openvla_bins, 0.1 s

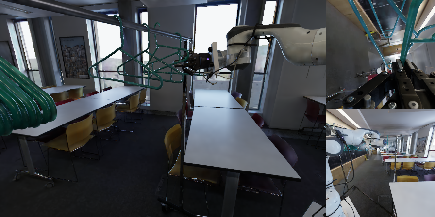R 60 -211 752, -98 14 -16, -13 -99 -10, 8. Camera 732, -1 -95 -30

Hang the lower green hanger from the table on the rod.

128 137 131 132 127 131 0
